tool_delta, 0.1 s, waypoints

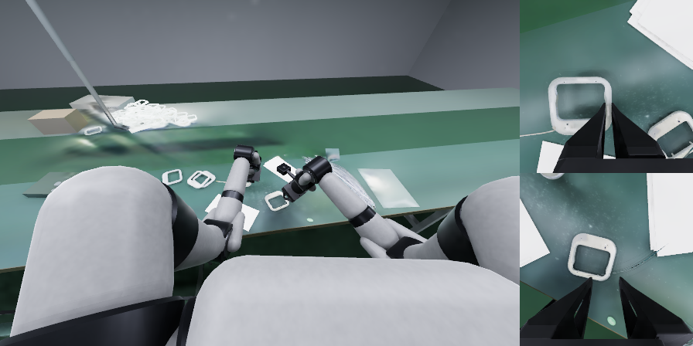R 129 559 417, -23 93 28, 77 0 64, 42. L -36 580 520, 7 93 36, 98 -1 -18, 9. Base. Camera 622, 1 72 70, 100 -1 0

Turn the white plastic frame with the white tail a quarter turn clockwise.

R500500500500501501501 L483504498482500539493
